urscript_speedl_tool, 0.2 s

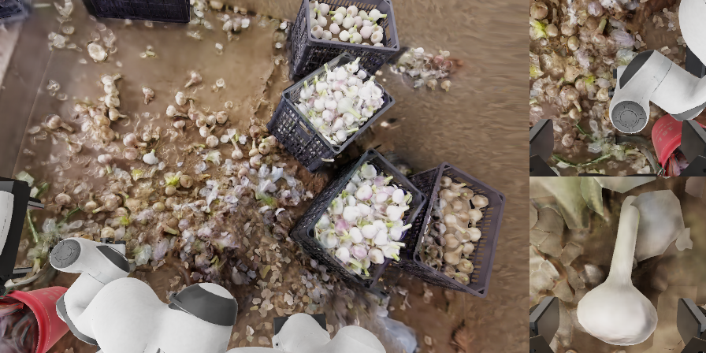R -408 1031 -64, -6 99 -11, 8 -11 -99, 77. L -294 437 7, -2 100 -3, 3 -3 -100, 85. Camera 1067, 13 96 25, 99 -14 0

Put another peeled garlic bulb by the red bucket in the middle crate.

speedl(in_tool([-0.002, 0.001, 0.001, 0.00, 0.00, 0.00]), a=5) # right
rq_move(24) # right
speedl(in_tool([0.000, 0.000, 0.000, 0.00, 0.00, 0.00]), a=5) # left
rq_move(0) # left
